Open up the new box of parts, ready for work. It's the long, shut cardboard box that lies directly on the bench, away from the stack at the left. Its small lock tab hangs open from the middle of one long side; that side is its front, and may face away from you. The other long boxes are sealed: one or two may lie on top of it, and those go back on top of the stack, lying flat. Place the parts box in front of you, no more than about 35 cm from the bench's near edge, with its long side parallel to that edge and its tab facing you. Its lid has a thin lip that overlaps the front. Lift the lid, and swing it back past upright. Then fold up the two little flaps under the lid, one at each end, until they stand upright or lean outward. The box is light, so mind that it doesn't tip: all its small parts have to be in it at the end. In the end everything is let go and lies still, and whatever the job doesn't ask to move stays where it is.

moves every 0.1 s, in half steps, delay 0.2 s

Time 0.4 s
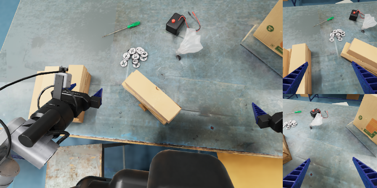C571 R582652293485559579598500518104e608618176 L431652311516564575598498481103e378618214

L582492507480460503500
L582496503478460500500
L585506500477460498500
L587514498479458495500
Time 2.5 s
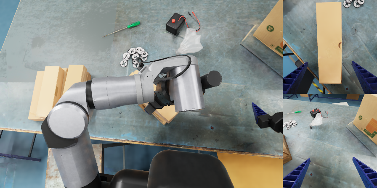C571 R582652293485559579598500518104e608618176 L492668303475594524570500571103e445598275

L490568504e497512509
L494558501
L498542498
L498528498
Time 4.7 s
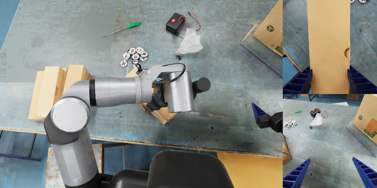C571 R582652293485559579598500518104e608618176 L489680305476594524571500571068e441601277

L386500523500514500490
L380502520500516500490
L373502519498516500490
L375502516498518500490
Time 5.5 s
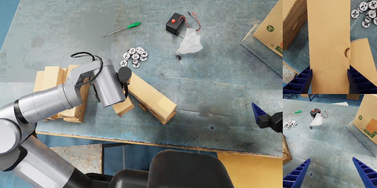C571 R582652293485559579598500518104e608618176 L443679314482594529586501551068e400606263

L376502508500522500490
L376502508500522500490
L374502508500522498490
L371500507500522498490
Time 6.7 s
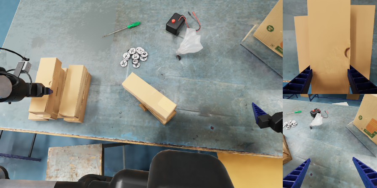C571 R582652293485559579598500518104e608618176 L367680317501594534600500495068e376619232

L505522503
L504516501
L504508501500500500536
L502502502500500500536
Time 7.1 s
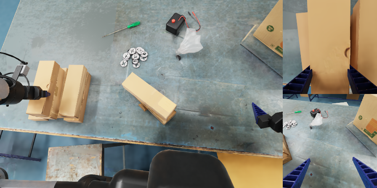C571 R582652293485559579598500518104e608618176 L363685317501594534600501494068e376620232

L502502502500502500526
L502502500500500500506
hold
hold
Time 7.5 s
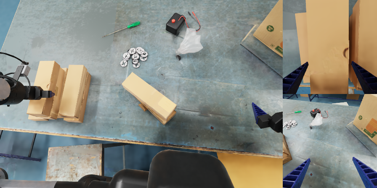C571 R582652293485559579598500518104e608618176 L363686317501594534600501494102e376620232

hold
hold
L500488500
L500476500
L503448504
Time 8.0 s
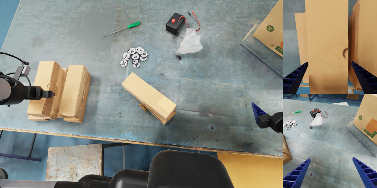C571 R582652293485559579598500518104e608618176 L363686317501594534600501494103e376619233

L507428505
L558444511502484500500
L607470513500470500500
L639488510498474500500
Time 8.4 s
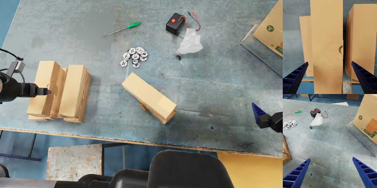C571 R582652293485559579598500518104e608618176 L365676317500594533600500498103e377618234

L639496510498472500500
L639498506498472500500
L638498502498474500500
L635500498498474500500
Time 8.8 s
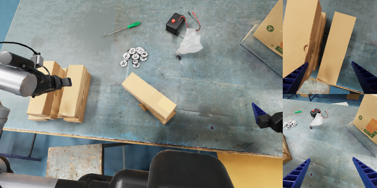C571 R582652293485559579598500518104e608618176 L391674319493595531597499524103e379616239

L635500498498474500500
L637502494498476500500
L636506492498476500500
L634508490498476500500
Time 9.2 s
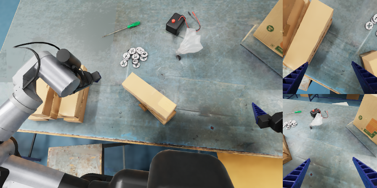C571 R582652293485559579598500518104e608618176 L420674319487595527589499545103e388610252

L634508488498478500500
L634508486498480500500
L631508485500480500500
L633506482500480500500
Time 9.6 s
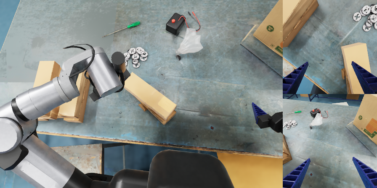C571 R582652293485559579598500518104e608618176 L448677316483596522579500561103e406605267

L633506480500482500500
L619502483500484500500
L603500483500486498500
L569498489500490498500
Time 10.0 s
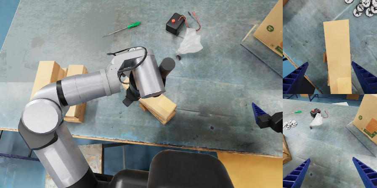C571 R582652293485559579598500518104e608618176 L475679312479596519569501572103e428602276

L543498493
L518496499
L506496499
hold
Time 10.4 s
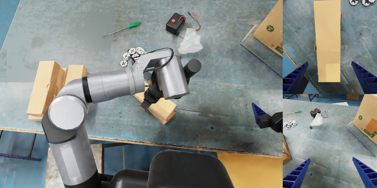C571 R582652293485559579598500518104e608618176 L488679309479596517565501576103e440602278

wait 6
L494518501
L488536504
L482560503
L482574501
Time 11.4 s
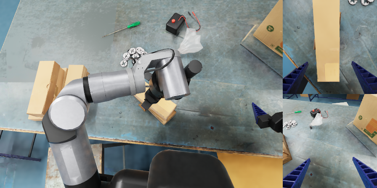C571 R582652293485559579598500518104e608618176 L488680310480596518565500576103e440603279

L488572498
L493562497
L500542498
L499528496
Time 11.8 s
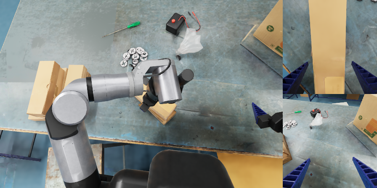C571 R582652293485559579598500518104e608618176 L486693311480596518565500576103e439607281

L500514498500500500460
L499508496500500502460
L500504498500502502466
L500504498500502500484e497514507
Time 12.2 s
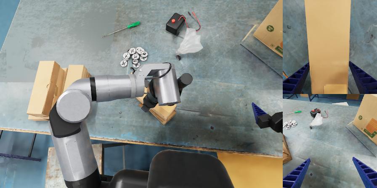C571 R582652293485559579598500518104e608618176 L485698310479596518565500576081e439609282

L500492498500502500486e495508505
L500480498498500500487
L500470500500500500487
L503466504502500500487
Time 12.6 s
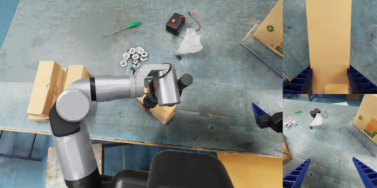C571 R582652293485559579598500518104e608618176 L485697310479596517565501576069e439610283

L502480502
L501492504
hold
hold
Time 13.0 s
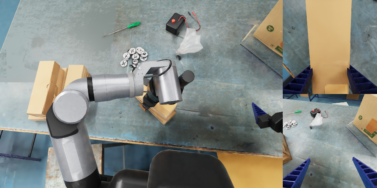C571 R582652293485559579598500518104e608618176 L486692310479596517565501576069e438608282

L487492504500502500490
L475484508500504500490
L444470515500510500490
L420458521500516500490
L397450525502518500490
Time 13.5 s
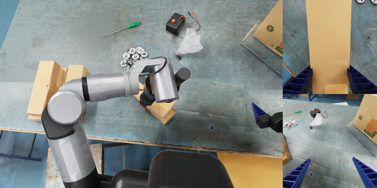C571 R582652293485559579598500518104e608618176 L481690311479596518567501574069e434608280

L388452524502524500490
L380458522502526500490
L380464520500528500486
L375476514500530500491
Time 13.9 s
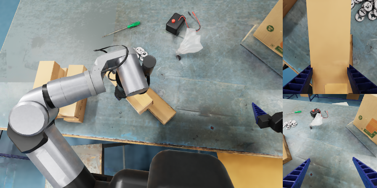C571 R582652293485559579598500518104e608618176 L460680316483596521578500562067e414606273

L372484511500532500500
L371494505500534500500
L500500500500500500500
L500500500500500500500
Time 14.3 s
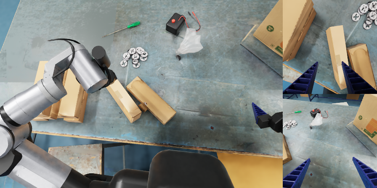C571 R582652293485559579598500518104e608618176 L433675320489596525591500541056e396608261

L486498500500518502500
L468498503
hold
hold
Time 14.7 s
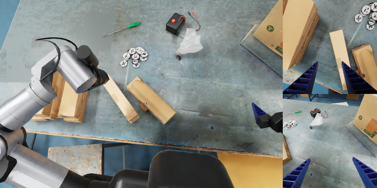C571 R582652293485559579598500518104e608618176 L430675320490596525593500538056e392609258

hold
L512512496500498500500
L519524495502492502500
L539544488505486503511
L552560483505480505511
L557568478505480505515
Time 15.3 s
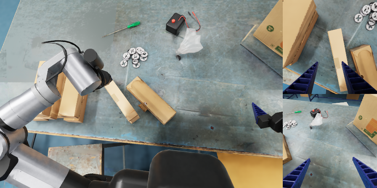C571 R582652293485559579598500518104e608618176 L433678319488596526590499543058e394610260

L556570481505480505509
L536568486501488504506
L517566491
L501560496
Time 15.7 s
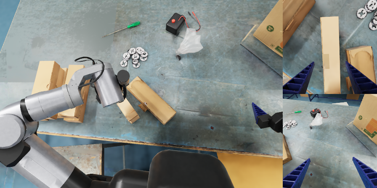C571 R582652293485559579598500518104e608618176 L444691316481594528583500556074e401610267

L499554496
L498538498
L499526496
L500512498502500500460
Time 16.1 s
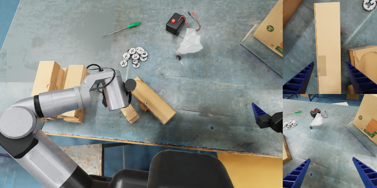C571 R582652293485559579598500518104e608618176 L445702316481594527582500557075e403613271

L500504498500500500460
L500500498500500500472
L500500500500500500488
L500490500500500500489
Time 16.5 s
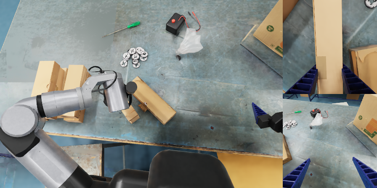C571 R582652293485559579598500518104e608618176 L445704315481594528582500557047e403614272

L498480500500500500489
L498474502
L501472504
L501482504
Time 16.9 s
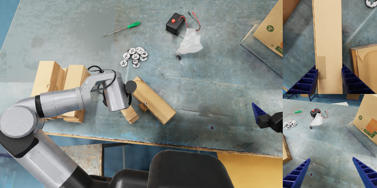C571 R582652293485559579598500518104e608618176 L445703315480594527582501557046e403614271

L501492504
hold
hold
hold
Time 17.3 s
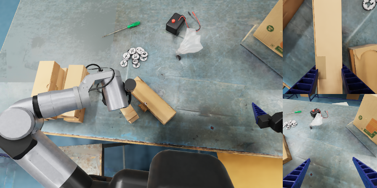C571 R582652293485559579598500518104e608618176 L445700315481594527582501557046e402613270

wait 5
L488500504500506502490
L477498506498514502490
L455500509497528505490
L439502510495540507490
L437504510494540515490
L447502511493538521490
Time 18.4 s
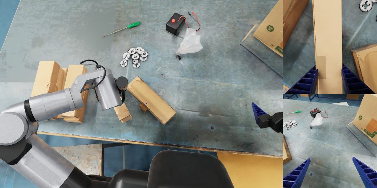C571 R582652293485559579598500518104e608618176 L439699317483594529591503542046e398613267

L457502511492536528490
L459502511493532534490
L473504506496532537490
L479502506496528539490
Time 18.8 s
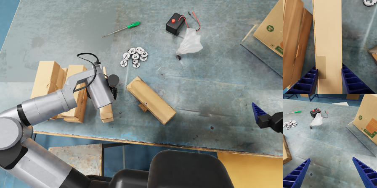C571 R582652293485559579598500518104e608618176 L428699320475592531596522515046e396614265

L486506500497526541490
L490506500501524542490
L497510496502520546490
L503514495502516546490
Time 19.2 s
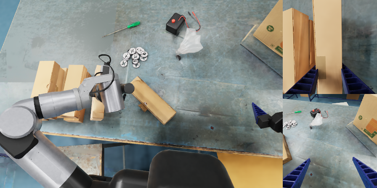C571 R582652293485559579598500518104e608618176 L423699322456582536587549496046e404614272

L509518494503512544490
L507522493503506544490
L505520495502504526490e579510528
L500518498499502508490e540492508
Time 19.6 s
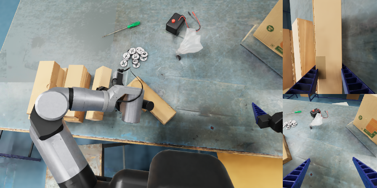C571 R582652293485559579598500518104e608618176 L424701321436563544566574491046e419617282

L496504503500500502523
L500504500500500500523
L511492492500500500529
L522484484500500500516
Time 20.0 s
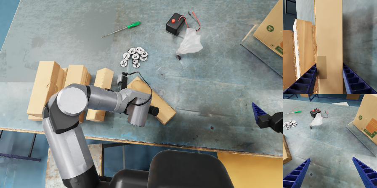C571 R582652293485559579598500518104e608618176 L424704321432558545561579490059e428618285

L533478480500502498527e529470493
L535474478497502496520e531462489
L519480491496502474513
L504494501492502453500
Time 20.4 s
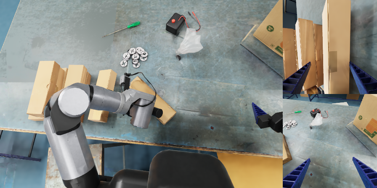C571 R582652293485559579598500518104e608618176 L429700317432559544562578491095e429614283

L493498505493500444500
L495500505493500444500
L493500505491500445500
L493500507491500443500
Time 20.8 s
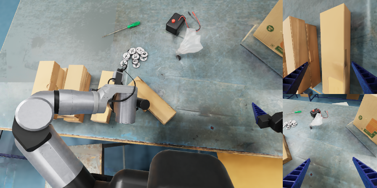C571 R582652293485559579598500518104e608618176 L430698318456580541583554487102e411608273

L491498510493498444500
L491500508494496448500
L493502505494496464500
L493502505496498478500
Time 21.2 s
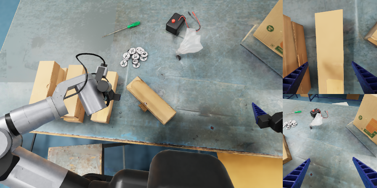C571 R582652293485559579598500518104e608618176 L429698319492593536597515483102e390612256

L498502502498500490500
hold
hold
hold
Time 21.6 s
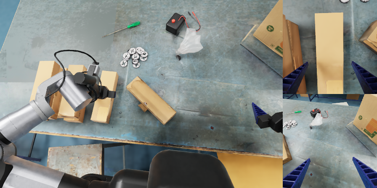C571 R582652293485559579598500518104e608618176 L428698320505594534599501484102e385614250

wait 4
L502512500
L500524500
L500542498500502500500
L499552496
L499548494
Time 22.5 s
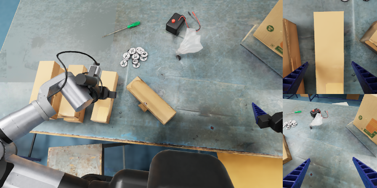C571 R582652293485559579598500518104e608618176 L428701321505594534599500485102e385615251

L499542496
L500528498
L499518496
L500508498498502500460
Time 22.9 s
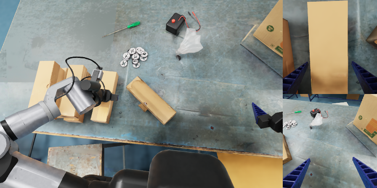C571 R582652293485559579598500518104e608618176 L428710320505594534599500484102e386616254

L500502498498502500460
L498500500500500500461
L500500500500500500479
L500488500500500500481
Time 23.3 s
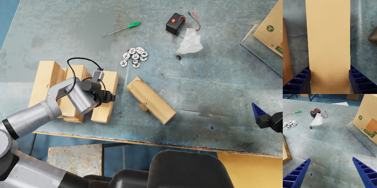C571 R582652293485559579598500518104e608618176 L428712320505594533599500483071e386616254

L498476500500500500482
L498466502502500500483
L501464504502500500483
L503478504
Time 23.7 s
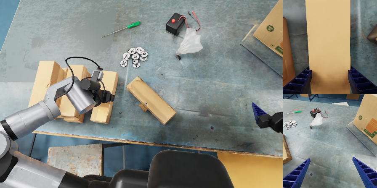C571 R582652293485559579598500518104e608618176 L428709320505594532599500483069e386616253

L501490504
L498496502
L498496502
L499496504
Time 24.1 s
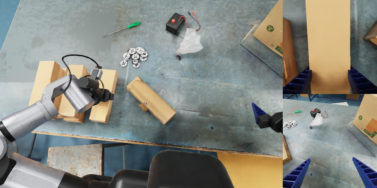C571 R582652293485559579598500518104e608618176 L428706320505594533599500483069e385615252

L499496504
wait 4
L498486500
L496472501
L492442503502496500490
L490418504
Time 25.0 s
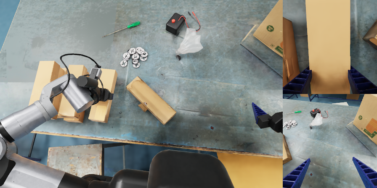C571 R582652293485559579598500518104e608618176 L427704320505594533599500483069e385615251

L487406508502496500490
L483406507
L457426509502494500490
L431448513502494500490
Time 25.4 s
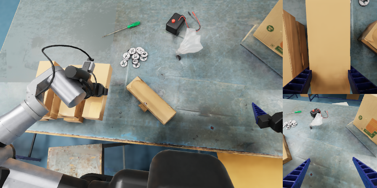C571 R582652293485559579598500518104e608618176 L425688320504594532599500486069e384613247

L413476512500492500490
L409492515502492500490
L405504512500494500490
L402506510498492500490
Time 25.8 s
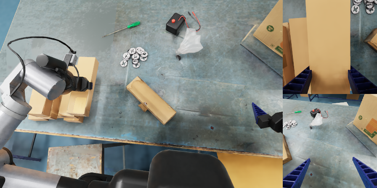C571 R582652293485559579598500518104e608618176 L411678322503594534599501489069e381614243

L424518506500492498490
L446530505
L474536500
L492534499
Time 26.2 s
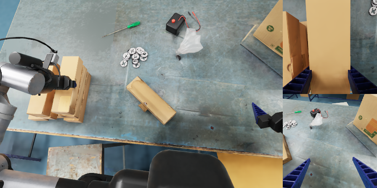C571 R582652293485559579598500518104e608618176 L393681324502594534600500493069e379617239

L500526498
L500518498
L500508498498500502518
L500504498498500502518
